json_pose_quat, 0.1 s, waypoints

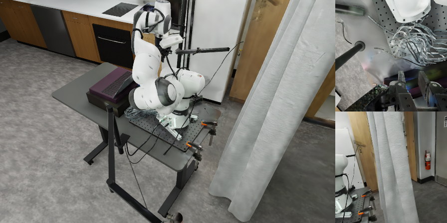R 82 200 389, 1 6 -100, -94 34 1, 25. Camera -857 -468 1075, 60 39 -70, 55 -84 0
{"arm": {"position": [0.082, 0.200, 0.389], "rotation": [0.022, -0.573, 0.819, 0.024], "gripper": 0.025}}

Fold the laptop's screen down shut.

{"arm": {"position": [0.075, 0.235, 0.395], "rotation": [0.020, -0.625, 0.780, 0.025], "gripper": 0.014}}
